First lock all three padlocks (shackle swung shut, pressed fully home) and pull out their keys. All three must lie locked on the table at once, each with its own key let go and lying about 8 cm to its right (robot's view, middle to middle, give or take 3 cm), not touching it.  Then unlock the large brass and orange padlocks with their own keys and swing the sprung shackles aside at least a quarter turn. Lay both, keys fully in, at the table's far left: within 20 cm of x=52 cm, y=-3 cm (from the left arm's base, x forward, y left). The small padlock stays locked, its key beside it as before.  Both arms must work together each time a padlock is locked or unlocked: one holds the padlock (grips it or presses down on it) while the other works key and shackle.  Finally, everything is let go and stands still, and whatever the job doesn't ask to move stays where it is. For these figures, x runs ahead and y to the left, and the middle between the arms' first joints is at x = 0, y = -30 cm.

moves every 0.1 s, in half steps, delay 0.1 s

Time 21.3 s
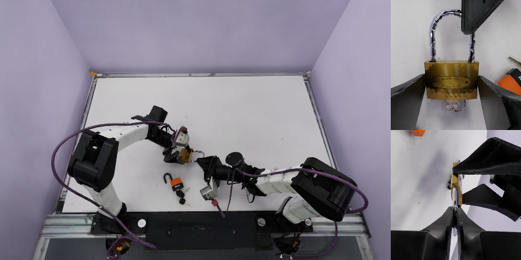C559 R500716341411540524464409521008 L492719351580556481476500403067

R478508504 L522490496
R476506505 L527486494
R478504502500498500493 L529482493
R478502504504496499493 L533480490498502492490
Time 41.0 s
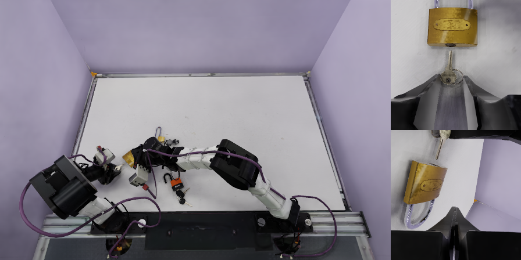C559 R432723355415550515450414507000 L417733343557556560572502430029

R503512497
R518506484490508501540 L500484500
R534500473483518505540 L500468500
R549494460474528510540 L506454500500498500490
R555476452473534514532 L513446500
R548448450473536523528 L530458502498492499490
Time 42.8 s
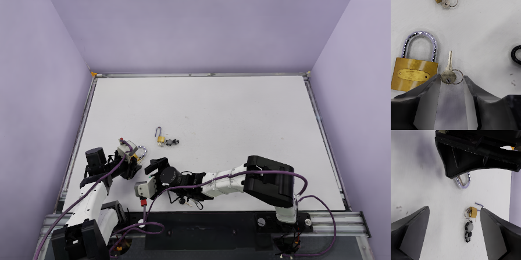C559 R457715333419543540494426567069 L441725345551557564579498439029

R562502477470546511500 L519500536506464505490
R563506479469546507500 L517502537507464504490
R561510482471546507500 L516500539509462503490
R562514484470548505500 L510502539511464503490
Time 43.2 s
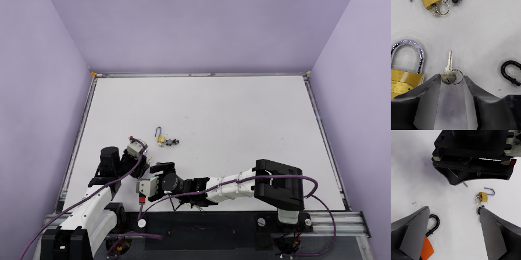C559 R462712329423543548512437577069 L449726347547559566583497444029

R562518485470548505500 L505506538511466503490
R561518486471548502500 L494512535513470502490
R557514487472548504500 L489512533515474502490
R552510491472548504500 L486506531517478501490
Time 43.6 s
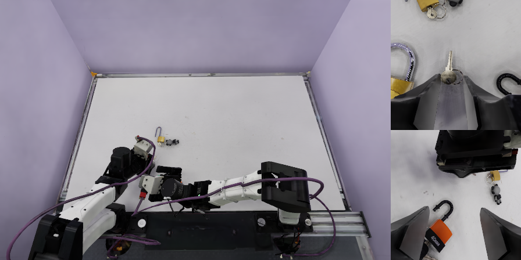C559 R468715326432549555529450582069 L452729348541561568587497450029

R544502493473546506500 L488502529517482501490
R538498495475546507500 L490496530521486500490
R536498495475546507500 L492500528519488501490
R536502495475546506500 L492504523519490501490
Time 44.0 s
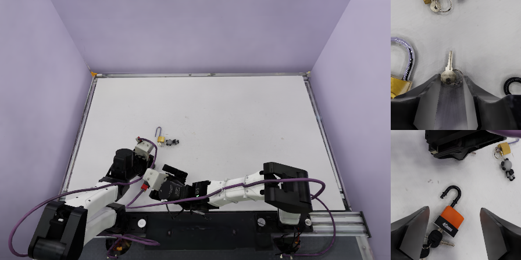C559 R472717324442556559546464581069 L452733349538562569589497454029

R537506497474546504500 L491506519515490502490
R539512499475546501500 L489506512513490502490
R540520501474548497500 L487506506509490503490
R543526504475548495500 L485506500506490505490
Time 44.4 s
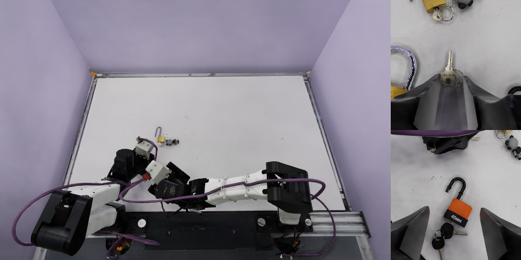C559 R474716323449562560563479575069 L452733351539558572589498454029

R543532506475548493500 L485506500506490505490
R548540507474546491500 L485506500504490505517
R550542506474546491500 L485506500504490505517
R548540507472546492500 L487506500504490505516
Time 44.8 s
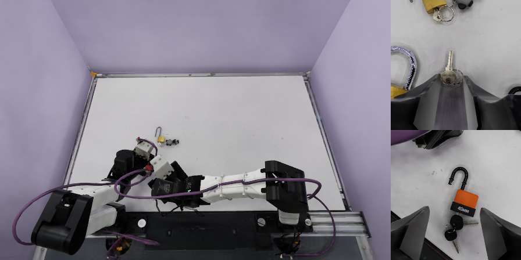C559 R476718322459569559577491564069 L452733351538557573589499454036

R544540501471544492500 L490502503503492503500
R539536499477536492500 L489490499502494501500
R537532497481528491500 L488480495
R534530496486520489500 L491474490
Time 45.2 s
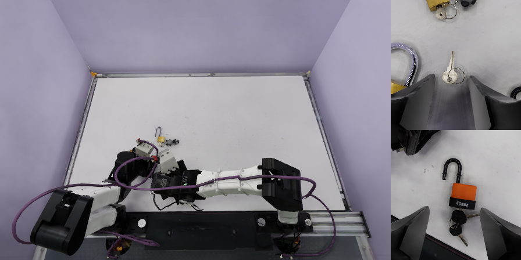C559 R478720322469576556587500548069 L451733351535557574590501456044

R529526498490514488500 L495472491
R527522500493512490500 L497480490
R526522503495510489500 L497484490494500500500
R526522503495510489500 L498478494
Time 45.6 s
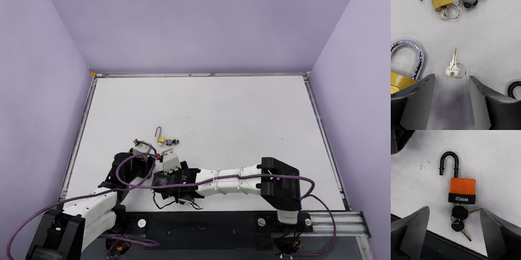C559 R480721321472580554591504542069 L450731349534556575591502458044

R524520503497510489500 L500468500
R524520503497508489500 L502466506
R522518504498506488500 L503470510
R524518503500504487500 L503476511
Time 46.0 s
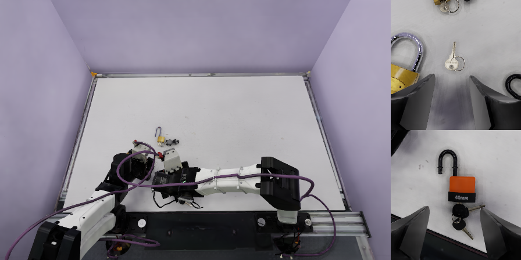C559 R480722321473581552592506539069 L449730347534558574591501458044

R522518504500502487500 L504476513
R522518504502502487500 L505472517506502498500
R520516504502502487500 L505470517508502498500
R516510506502502491500 L505472517508502498500
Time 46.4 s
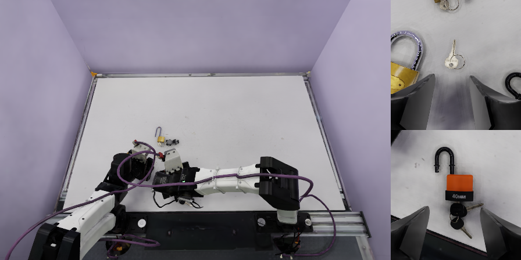C559 R481723321476582552592503538069 L449729347533558574591501458044

R508502506503500495500 L503482510
R504496507 L503494503
R500494506 L504498499
R499496504 L504500499
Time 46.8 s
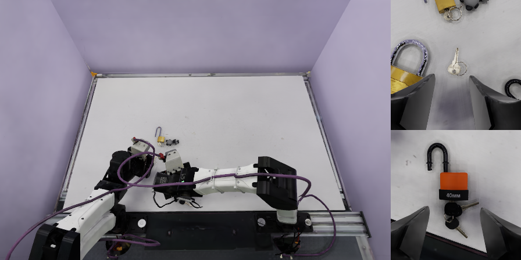C559 R483725321479583551593501538069 L449727349533557575591501459044

R499496504
R499496502
R498496501
hold
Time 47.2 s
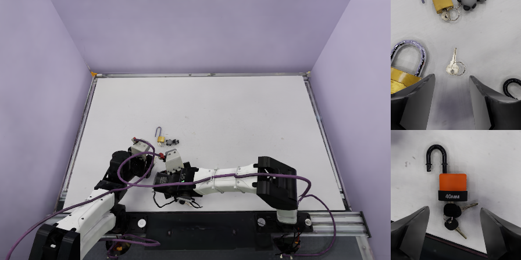C559 R483725321479583552593500537069 L450727349534557575591501458044

hold
hold
hold
hold
hold
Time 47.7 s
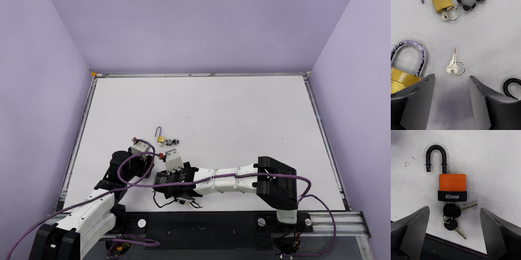C559 R483725322479582552593500538069 L450727349535557575590501457044

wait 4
R492516507
R487530512
R488536514
R493548512
R500554506
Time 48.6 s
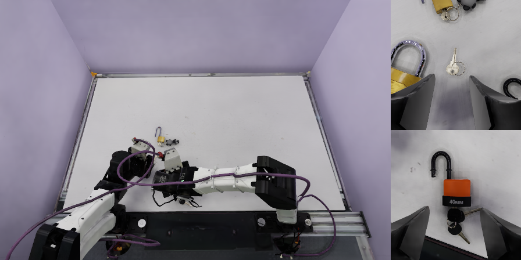C559 R481725323476581553593502538069 L450727349535557575590501457044

R503556503498500494500
R508552500498500492500
R514554498497500490500
R516554499497500490500
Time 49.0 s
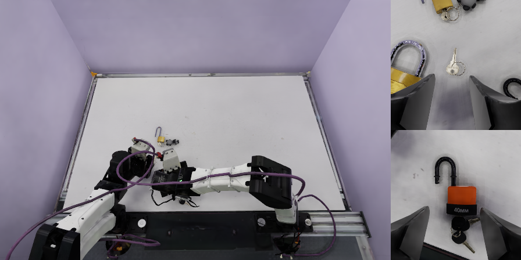C559 R479728324475581554593504538069 L450727349535557575590501457044

R518554499497500490500
R520556498497500490500
R520554498497502490500
R520548498497502490500
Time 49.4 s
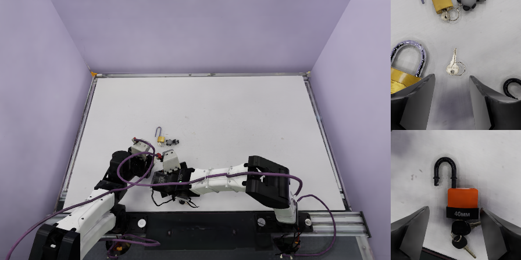C559 R478730324475581554593504538069 L450727349535557575590501457044

R520542498497500490500
R520538498497500490500
R522538498497500490500
R522538498497500490500
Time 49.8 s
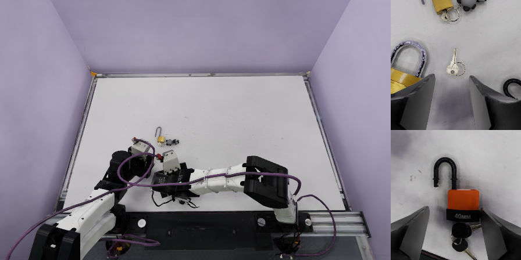C559 R478731325475581554593504538069 L450727349535556575590501457044

R522538496497502490500
R520534496497502490500
R511522497498500492500
R506508498
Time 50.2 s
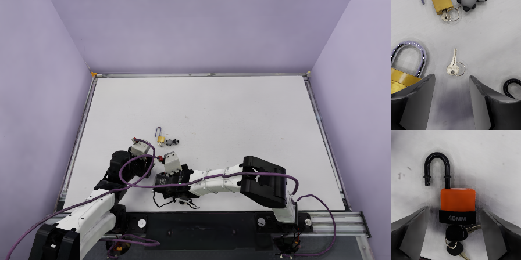C559 R480736324478582553593501538069 L450727349535556575590501457044

hold
hold
hold
hold
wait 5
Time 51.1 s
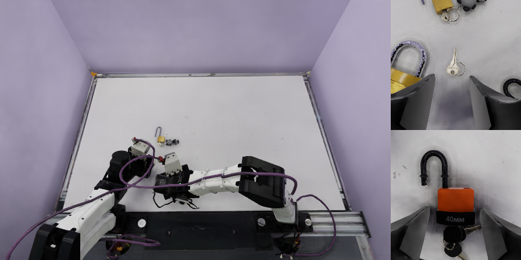C559 R481736324479582553593500538069 L450727349535556575590501457044

hold
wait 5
R498496501
R498496501501500502460
R498496499501500502460
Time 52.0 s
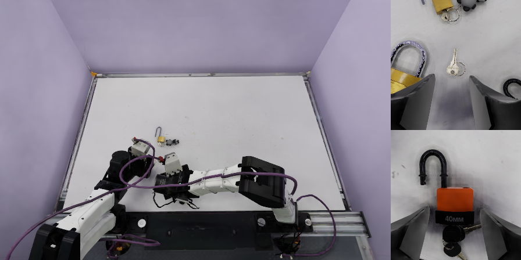C559 R481737324479582553593499538064 L450727349535556575590501457044

R498496499501500502460
R498496499501500502460
R498496499501500502460
R498496501501500502460
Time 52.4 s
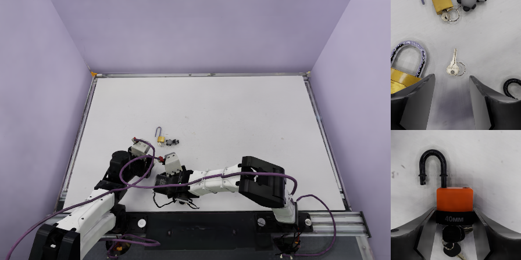C559 R481737324479582553593499537046 L450727349535556575590501457044

R520486513500488506490 L515476495494504493500
R543476525499474511490 L533452492488506489500
R567474536498460513490 L561450494479510479500
R568470546501452516490 L586458495472516471500
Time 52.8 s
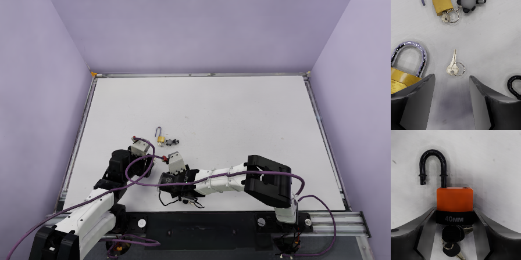C559 R487736325476583551591501542046 L451723349535556575590500457044

R525472534503458518490 L571490487472514477500
R509470531505452524490 L574512482463514475500
R510470533504446526490 L583502485467514472500
R507476523503454524490 L574484495477512473500
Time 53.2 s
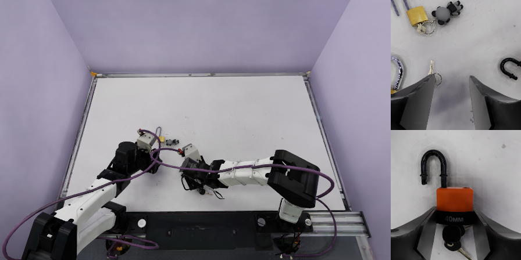C559 R499735331467583544583504555046 L460722349545561565587486453044

R520472534506454525490 L586476501478514469500
R515468535509448529490 L591472504478514467500
R529470533507438531490 L607472508474516462500
R539468540510436533490 L617470507473518460500
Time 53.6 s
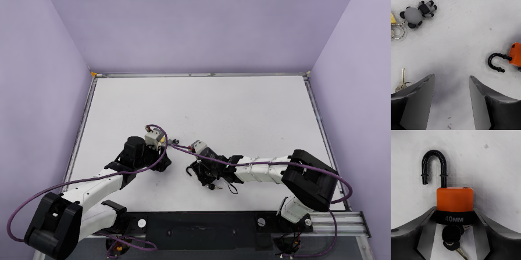C559 R508735336454582535572511568046 L470723349555564554583470452044

R535468540513432536490 L618470502471518459500
R531468533513428538490 L620468502471520459500
R529470527516426539490 L620470502468520457500
R530470524516424541490 L619472500469520459500
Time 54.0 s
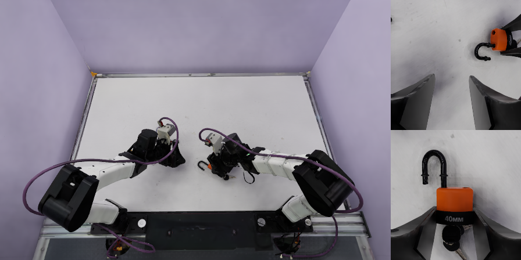C559 R521734344441576525556517581046 L485724350567562540573451453044

R535474519516424541490 L618474496467520460500
R536480510514424540490 L618472496465522460500
R512482498510438533490 L588470494476518468500
R505474503512442532490 L580472495476516470500
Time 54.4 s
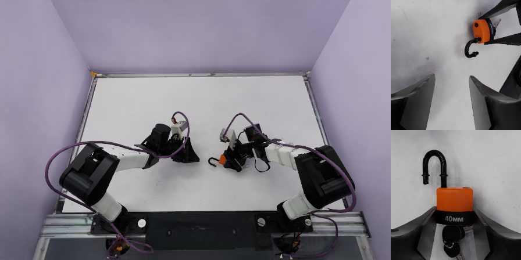C559 R532733350427568512533519593046 L500725351578557525562434458044

R503470503512446534490 L572474489479516473500
R508474506508450533490 L576476490477516473500
R507478504504464528490 L562480490484514480500
R501478496502466527490 L551478489484512482500
